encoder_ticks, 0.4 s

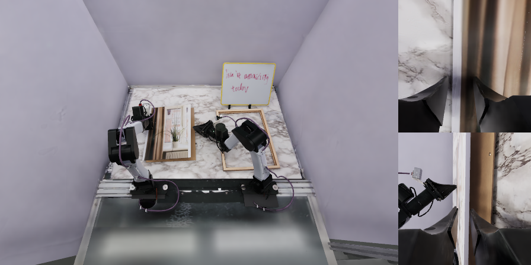R joints 38 124 44 69 -10 77, 361 47 56, 68 72 -17, 2 -25 -97, 20. L joints 9 97 50 -1 4 3, 392 362 29, 65 5 -76, 7 -100 0, 39. Camera -187 38 959, 49 -1 -87, 0 -100 1
2476,3457,2552,2837,1940,2922,20,2148,3157,2614,2035,2089,2085,39

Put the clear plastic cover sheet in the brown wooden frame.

2481,3504,2562,2890,1940,2950,20,2141,3165,2611,2012,2085,2079,40
